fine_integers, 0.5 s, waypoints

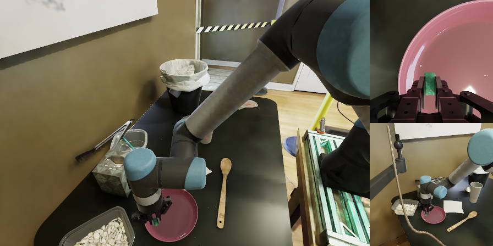R 564 350 26, 0 0 -100, -66 -75 0, 11. Camera 346 562 637, 33 -73 -60, -92 -39 -3
56418,35038,2645,-29405,11015,-46,1083

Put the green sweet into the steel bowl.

56528,33663,5537,-29386,11007,-82,9
